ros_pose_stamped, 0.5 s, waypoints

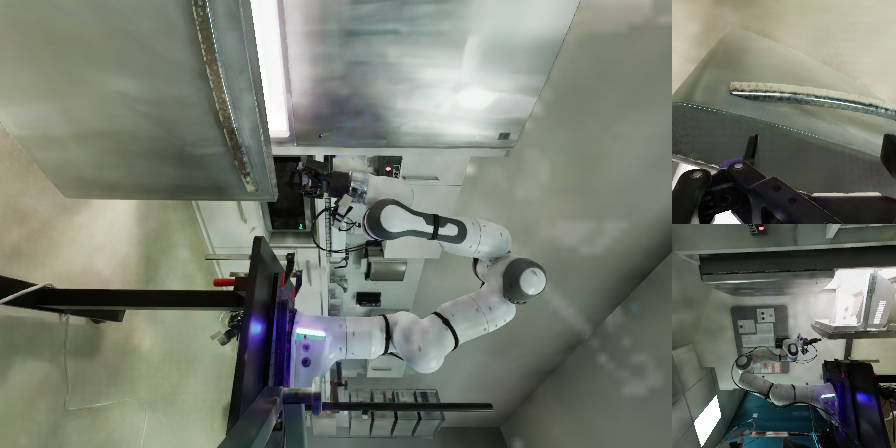R 406 206 0, 13 11 -99, 3 99 11, 87. Camera -10 835 131, 40 -92 0, 0 0 100
pose: {position: {x: 0.4061, y: 0.2059, z: -0.0002}, orientation: {x: 0.017, y: 0.996, z: 0.056, w: 0.062}}
gripper: {position: 0.0872}

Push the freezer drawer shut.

pose: {position: {x: 0.4031, y: 0.2341, z: -0.0210}, orientation: {x: 0.185, y: 0.978, z: 0.071, w: 0.068}}
